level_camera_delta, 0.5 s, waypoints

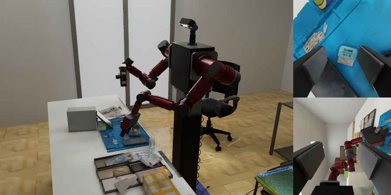R -157 526 1814, 14 0 -99, 0 100 0, 56. L -143 824 1576, -40 92 5, 41 12 90, 52. Camera 862, 0 34 94, 100 0 0

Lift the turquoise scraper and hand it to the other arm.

R500500500500500500501 L488483515509526489499
